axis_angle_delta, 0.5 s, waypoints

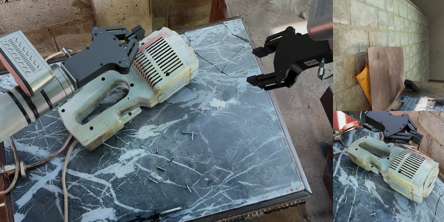R 403 -204 152, 31 53 -79, 87 -49 1, 45. L 523 -42 129, 41 -90 -11, -91 -41 -4, 3. Camera 119 21 790, 36 -10 -93, -26 -96 0

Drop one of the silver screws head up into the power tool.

right position: 0.0 0.0 0.0; gripper: 4.6
left position: -0.1 -0.2 -0.4; rotation: -0.65 0.61 -0.46 0.6; gripper: 0.0
